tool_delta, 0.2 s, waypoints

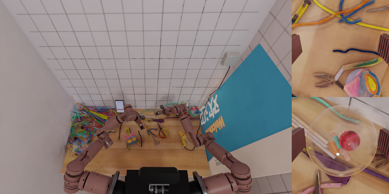R 106 1256 715, -24 85 47, 89 0 46, 77. L -50 1202 562, 26 96 9, 33 0 -94, 80. Camera 1364, -1 82 57, 100 2 0

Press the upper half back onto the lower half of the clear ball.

R494505530500500500496 L500500500500500500501
